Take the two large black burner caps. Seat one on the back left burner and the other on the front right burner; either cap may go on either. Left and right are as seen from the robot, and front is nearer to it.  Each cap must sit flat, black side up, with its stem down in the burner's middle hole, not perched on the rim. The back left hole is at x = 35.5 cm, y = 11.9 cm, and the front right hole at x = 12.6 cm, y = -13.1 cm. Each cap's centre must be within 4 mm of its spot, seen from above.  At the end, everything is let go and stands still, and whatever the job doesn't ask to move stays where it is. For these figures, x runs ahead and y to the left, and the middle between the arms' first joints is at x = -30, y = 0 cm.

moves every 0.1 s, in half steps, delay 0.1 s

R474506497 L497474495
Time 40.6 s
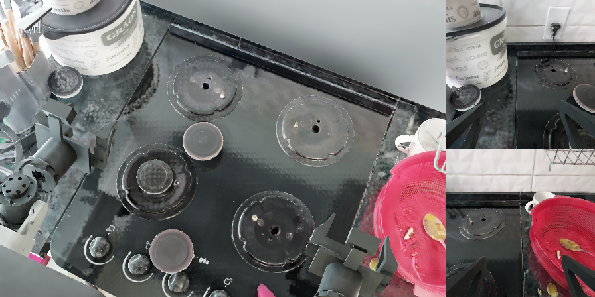C568 R552719303540537584590497457089e481707161 L437719355538537585591500459089e376708208

R450514494 L497448487
R406524488498492502500 L489414473
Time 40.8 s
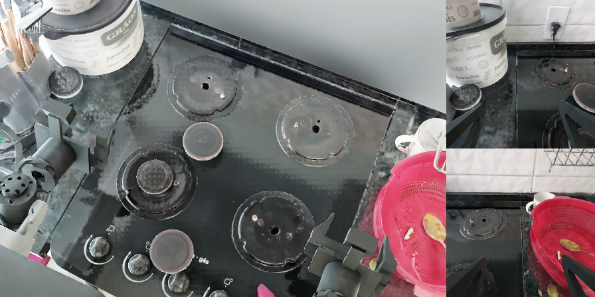C568 R550719303540536584591497458089e480707160 L437717354538538584591500459089e376707208

R377534480493484505500 L484400462
R366532476485468501500 L477402446
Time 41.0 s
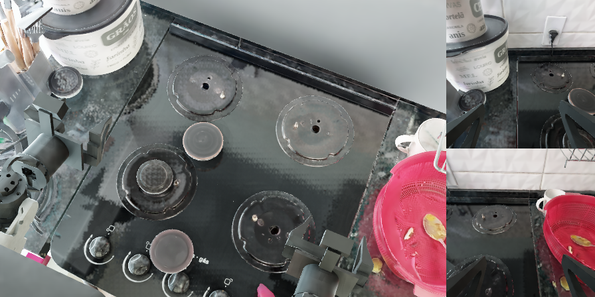C568 R539721303537537585592498461089e476704157 L436708352538537585591500459089e376707206

R366528476480454498500e564470428 L472408439
R382522477475442493500e617480439 L467414432
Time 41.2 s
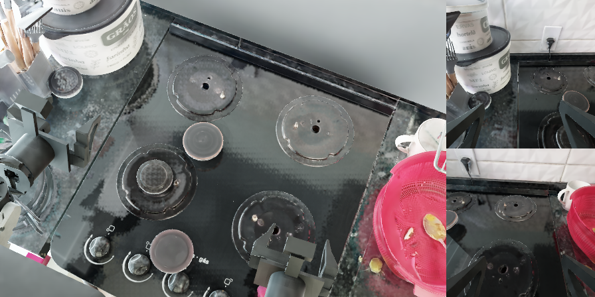C568 R524725301525542587596498473089e476701150 L433698347538537585591500459089e374705203

R396518480473434490500e645488461 L466420429e457462450
R397512484473426490500e665494486 L471432437e459460452
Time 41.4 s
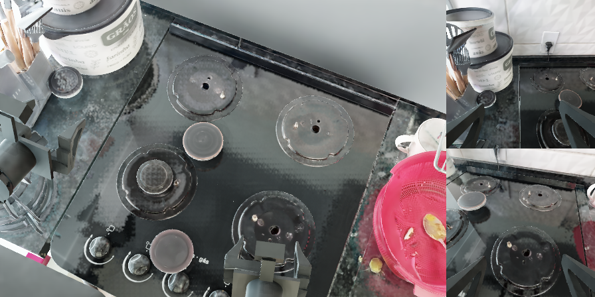C568 R514727298510548587599496490089e485699145 L429690341538536585591500460089e371702198

R395512484471422490500e681498512 L476444442
R391512483468416489500e696500538 L482462459
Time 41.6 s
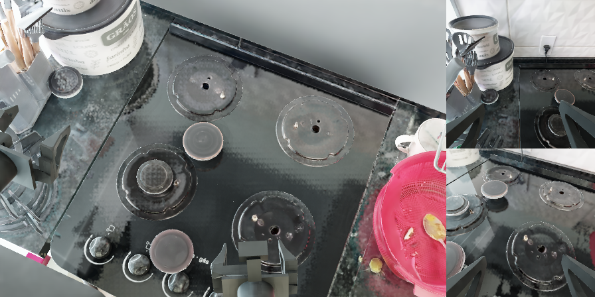C568 R505728297495554584599495509089e496699144 L426683335538536585592499460089e368698193

R394512482466412489500e708502569 L490476469
R397514482466412487500e705504595 L499488484
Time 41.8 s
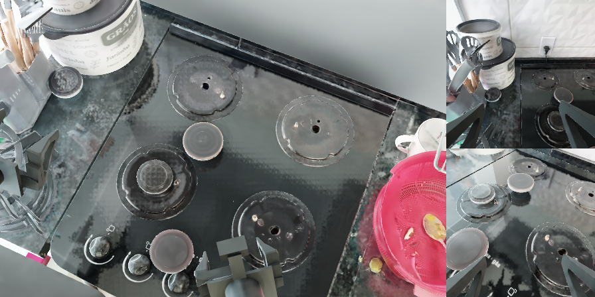C568 R497729296479559578596495529089e508699146 L424679332537536585592500460089e367696190

R404518482466412487500e694502617 L502496492
R419534487472424486500e657504619 L505498495
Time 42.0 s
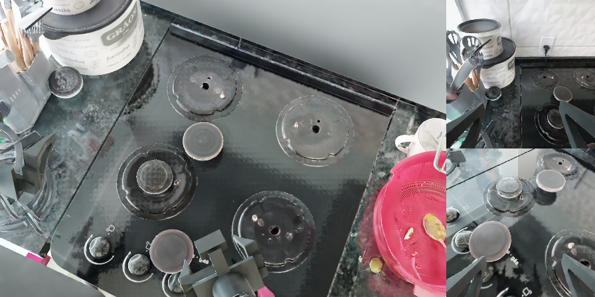C568 R488729295465565568588497548089e520700151 L424679331537537585592500460089e366695189

R428550493474434486500e624508618 L505498495
R453558498480454490500e583508591 L505496497
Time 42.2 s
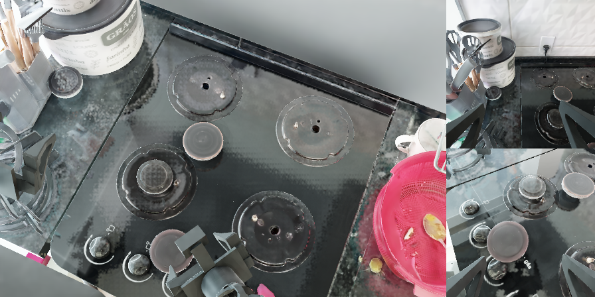C568 R481730294455569557578499562089e529700157 L423679331537537585592500460089e366695189

R474556505488470491500e547508565 L503496497
R498536512495486493500e523506538 L503498497e487498505
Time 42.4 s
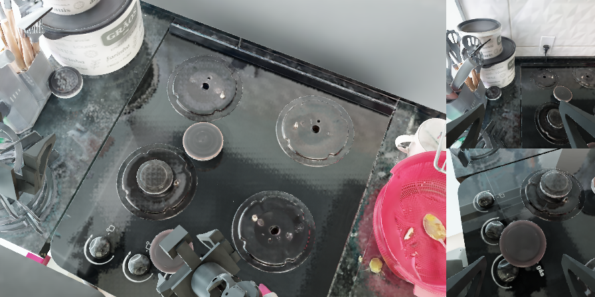C568 R476735293449572547569501573089e535701164 L424679331538537585592500460089e366695189

R510512512 L503498497e487498503
R505502503 L502500500
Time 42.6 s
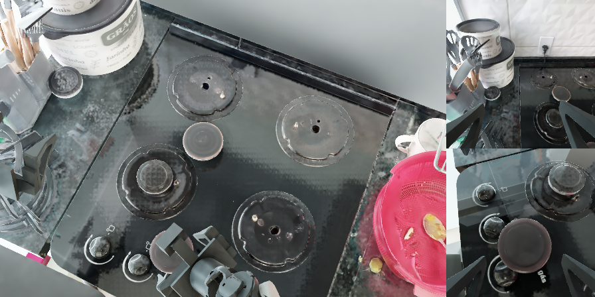C568 R476738294449574544566501575089e537702167 L424679331538537585591499459089e365695189

hold
hold
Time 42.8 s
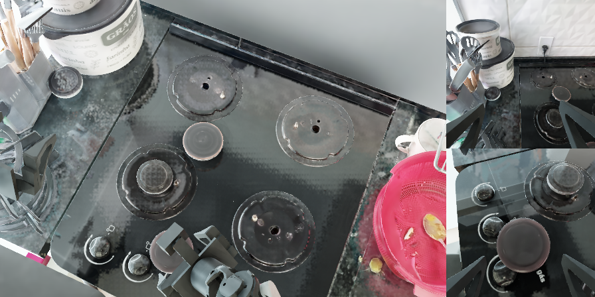C568 R476738294449574544566501575089e537702167 L424679331538537585591500459089e365695190

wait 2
R500516502
R497528503
R494538507
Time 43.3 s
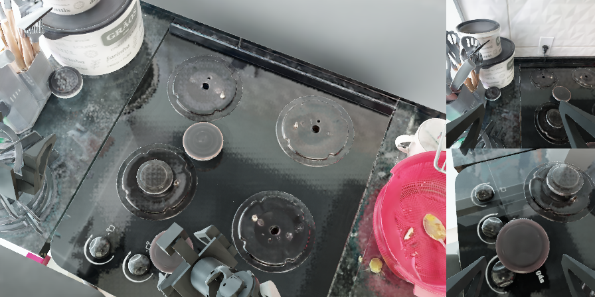C568 R476739295449574544566500575089e537702167 L424679331538537585591500459089e365695190

R491538506
R479526514
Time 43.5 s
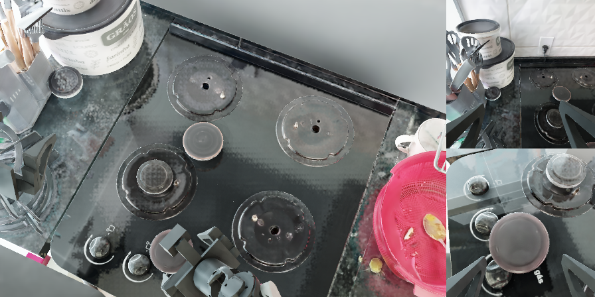C568 R477743295450575544566500575089e536702168 L424679331538537585591500459089e365695190

R477516520
R479508520
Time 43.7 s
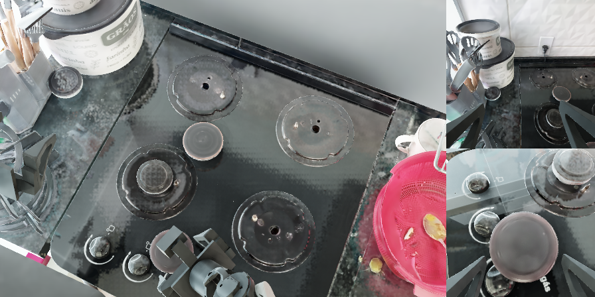C568 R475746295450575544566500575089e535703168 L424679331538537585591500459089e365695190

R485500521
R493498515e479512510
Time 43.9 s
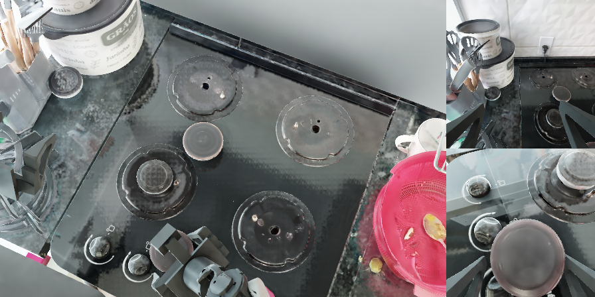C568 R472747297449574544566501575089e533704170 L424679331538537585591500459089e365695190

R496500507e483508505
R494500501
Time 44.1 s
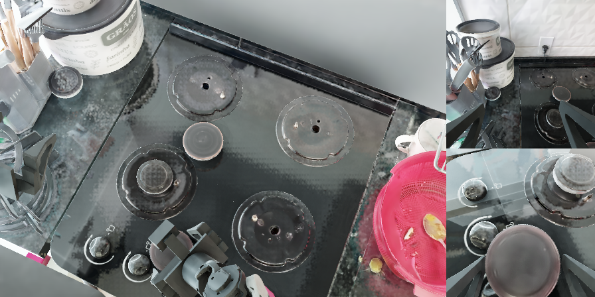C568 R472747299450574544566499575089e532705171 L424679331538537585591500459089e365695190

hold
R500502500498502500473
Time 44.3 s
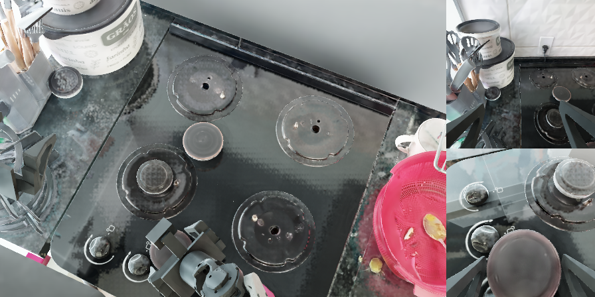C568 R471746299449574545566500575089e531706171 L424679331538537585591500459089e365695190

R500500500498502500473
R500500500498500500484
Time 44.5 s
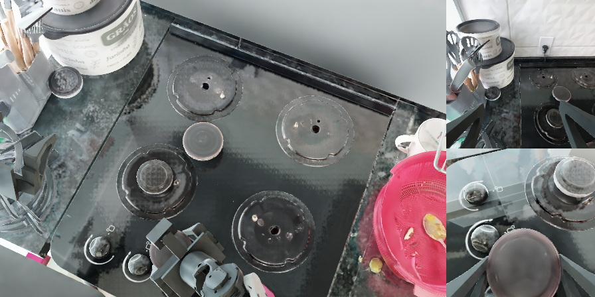C568 R471746299450574544566500575079e531706171 L424679331538537585591500459089e365695190

R502502500498500500484
R502502500500500500484
R504478499
R508454502500502500490
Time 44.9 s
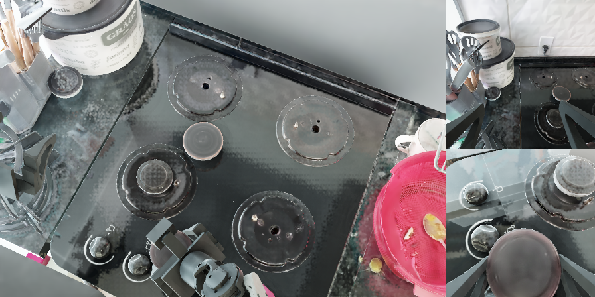C568 R471746299450575544566500575079e531706171 L424679331538537585591500459089e365695190

R546438514500512500490
R579432525504520501490
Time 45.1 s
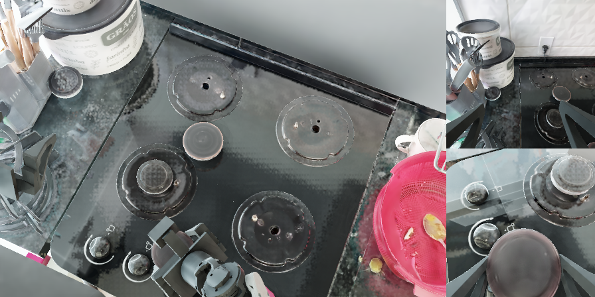C568 R472745298451576543567501574079e531705171 L424679331538537585591500459089e365695190

R616456533506534499490
R622478532506540499490
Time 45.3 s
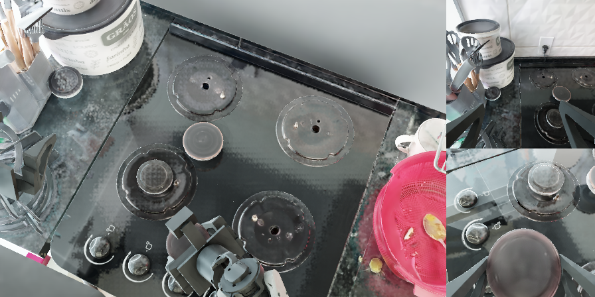C568 R483737302455575549574501567079e532705170 L424679331538537585591500459089e365695190

R612496524510550500490
R593500522516558503490e373522461
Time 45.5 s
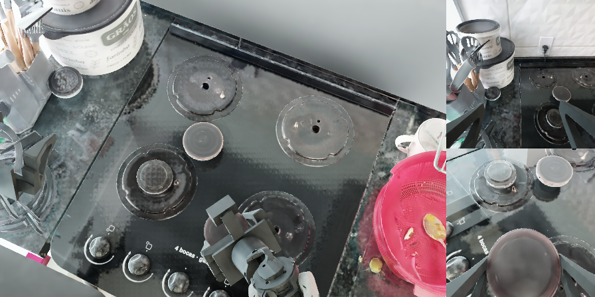C568 R500734306467574558585496553079e529705167 L424679331538537585591500459089e365695190

R568506516517556506490e349524468
R564508518520554504490e346522486
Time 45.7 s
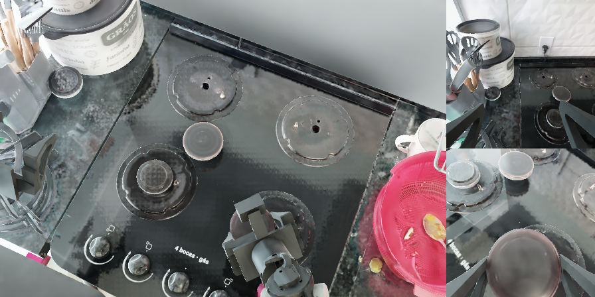C568 R508735308478571566593494537079e520706164 L424679331538537585591500459089e365695190

R563518520518550502490e364516496
R562526517516546501490e384512506
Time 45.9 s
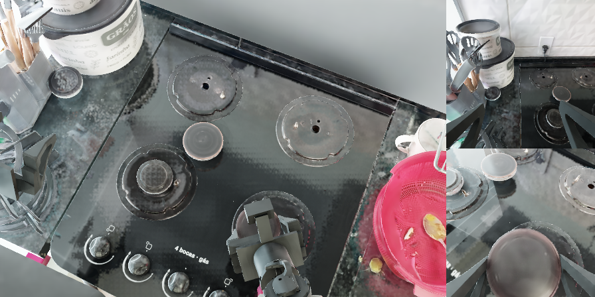C568 R513737308487568572597494523079e508708162 L424679331538537585591500459089e365695190

R532526513510526502490e425508509
R501524506503508503490
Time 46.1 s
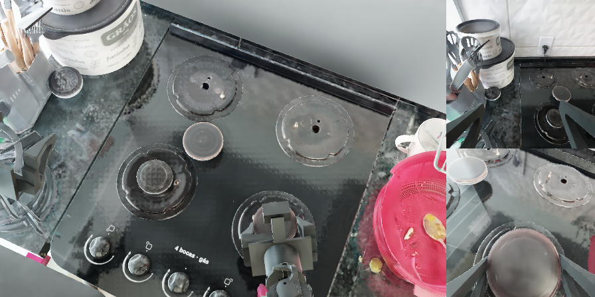C568 R519740310499565576599493508079e498709162 L424679331538537585591500459089e365695190

R495510503
R501494506
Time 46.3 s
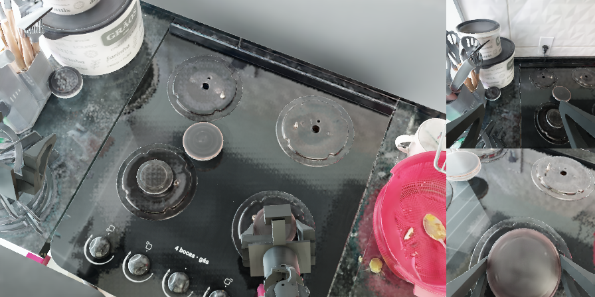C568 R519743310499565576600495506079e494709163 L424679331538537585591500459089e365695190

R499492506
R501490506
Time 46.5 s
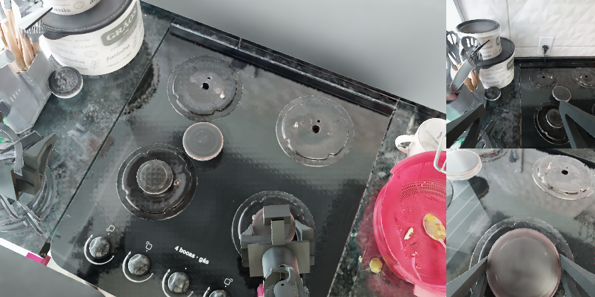C568 R519743310499565576600495506079e494709163 L424679331538537585591500459089e365695190

R501490506
R501492504
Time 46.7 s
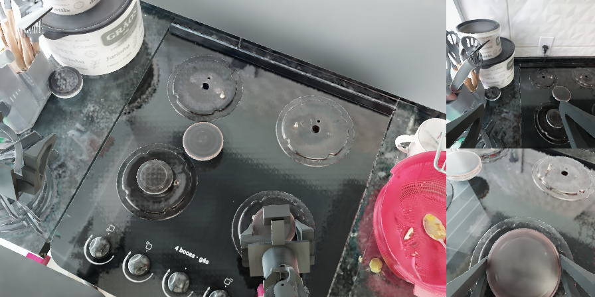C568 R519743310499565576600494506079e494709163 L424679331538537585591500459089e365695190

R501494504
R500496502
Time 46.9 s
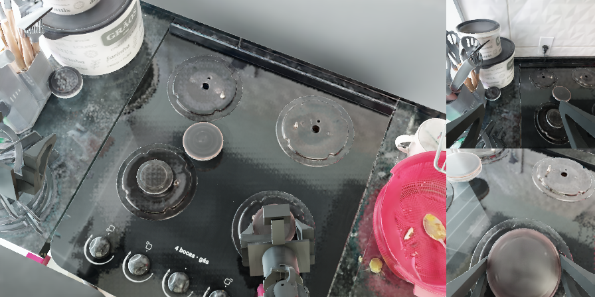C568 R519743310499564577600494506079e494709163 L424679331538537585591500459089e365695190

hold
hold
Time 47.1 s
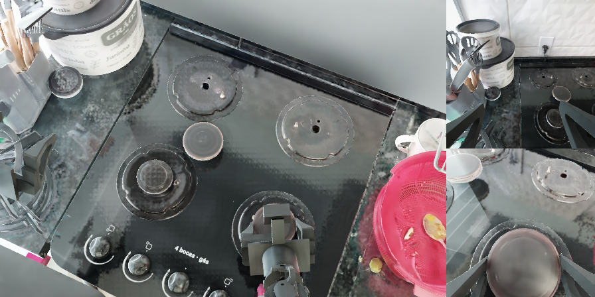C568 R519742311499564577600494506079e494709163 L424679331538537585591500459089e365695190

R506504501
R512510502
R508514502
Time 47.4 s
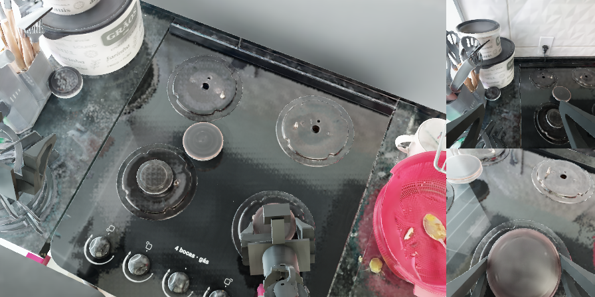C568 R519742311499564577600494506079e494709163 L424679331538537585591500459089e365695190

R506516499
R501516496
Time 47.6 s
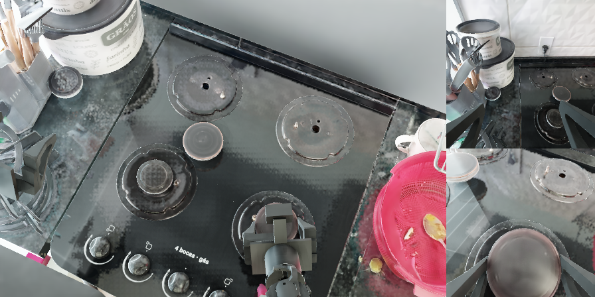C568 R520744311499564577600493506079e495709164 L424679331538537585591500459089e365695190

R499516496
R495514493
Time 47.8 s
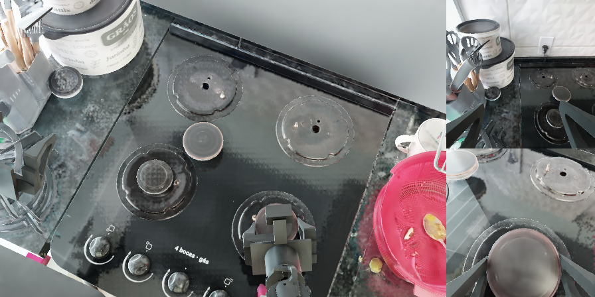C568 R520744311499564577600493506079e495709164 L424679331538537585591500459089e365695190

R496514489
R496512489
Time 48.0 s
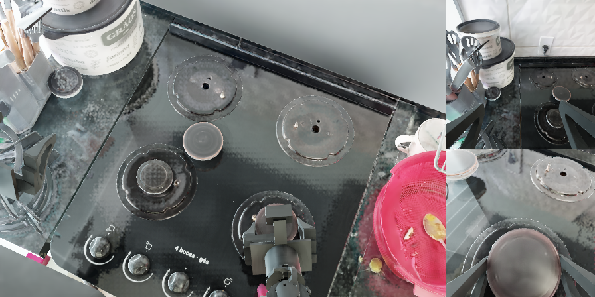C568 R520745311499563578600493507079e495709163 L424679331538537585591500459089e365695190

R496510489
R496510489
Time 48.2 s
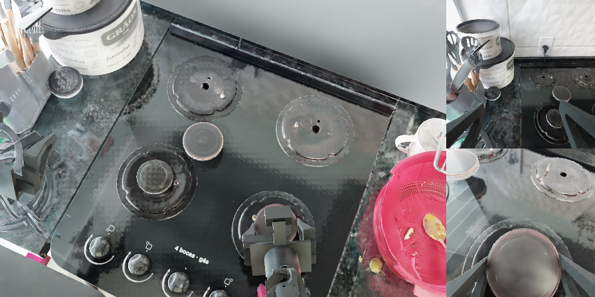C568 R520745311499563578600493507079e494709163 L424679331538537585591500459089e365695190

R497510487e485496493
R498510491493500503490e489500502
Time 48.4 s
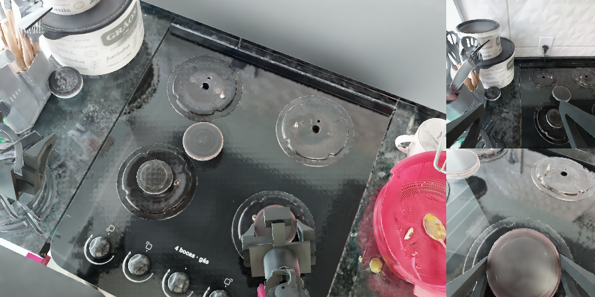C568 R519745310499563578600493507079e494709162 L424679331538537585591500459089e365695190

R501510494487502503490
R502510500482502506490
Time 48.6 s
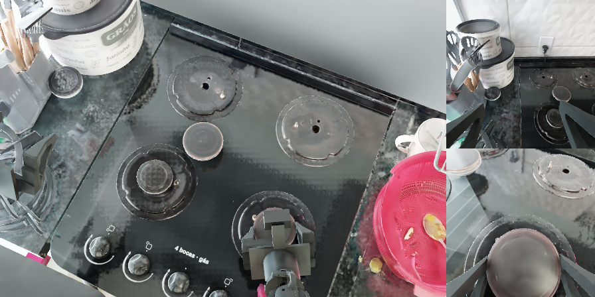C568 R519746310498564577600494507079e494709163 L424679331538537585591500459089e365695190

R504514501480500506490
R503510505482500506490
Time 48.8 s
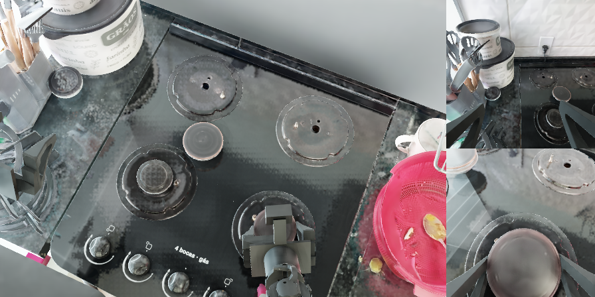C568 R519746310498567574600496506079e494710164 L424679331538537585591500459089e365695190

R505508505482500506490
R505506503489500504490
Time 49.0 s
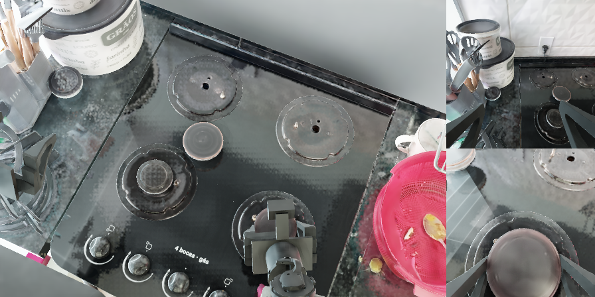C568 R520746310496572569600499507079e496711167 L424679331538537585591500459089e365695190

R506504501
R502506498
